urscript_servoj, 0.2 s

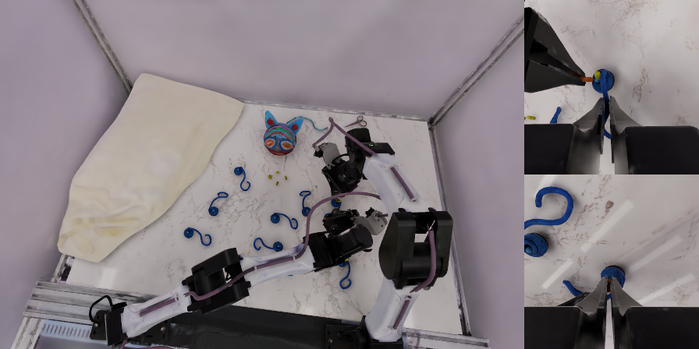R joints 5 121 94 -57 -15 -34, 399 -240 48, 10 29 -95, 66 -73 -15, 4. L joints -68 152 123 -5 -38 16, 343 -251 40, 81 -38 -45, -58 -60 -55, 5. Camera 54 -30 864, 44 2 -90, 6 -100 1
servoj([0.0787, 2.1051, 1.6470, -0.9903, -0.2642, -0.5984]) # right
rq_move(243) # right
servoj([-1.1933, 2.6535, 2.1549, -0.0920, -0.6636, 0.2715]) # left
rq_move(241) # left

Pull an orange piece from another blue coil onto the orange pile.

servoj([0.0814, 2.0801, 1.6975, -1.0594, -0.2654, -0.5943]) # right
rq_move(255) # right
servoj([-1.1940, 2.6559, 2.1582, -0.1048, -0.6646, 0.2678]) # left
rq_move(255) # left
